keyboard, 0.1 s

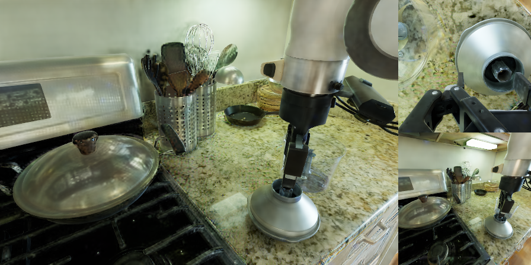R 169 274 352, 0 100 1, -36 1 -93, 63. Camera 381, -1 47 89, 100 1 0

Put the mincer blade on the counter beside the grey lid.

> d9 r3 w12 q1 x7
